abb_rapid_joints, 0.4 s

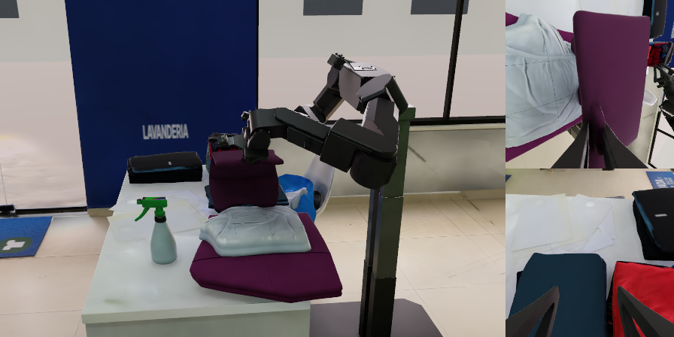R joints -17 46 45 -128 -31 -53 53, 403 -228 203, 82 6 -57, 8 -100 0, 59. L joints 58 -65 -45 103 116 35 -79, 414 298 337, 11 -62 -78, 1 -78 63, 13. Camera 552 1788 853, -9 -94 -34, -100 10 0
T_ROB_R: MoveAbsJ [-16.9,46.2,45.4,-128.3,-30.5,-52.7,52.8], vmax, fine, tool0;
T_ROB_R: g_MoveTo 58.8;
T_ROB_L: MoveAbsJ [57.8,-65.5,-44.8,102.9,115.8,34.9,-78.9], vmax, fine, tool0;
T_ROB_L: g_MoveTo 12.6;

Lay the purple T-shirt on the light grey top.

T_ROB_R: g_MoveTo 59.9;
T_ROB_L: MoveAbsJ [54.2,-68.4,-49.3,97.4,115.2,25.1,-77.3], vmax, fine, tool0;
T_ROB_L: g_MoveTo 0.0;
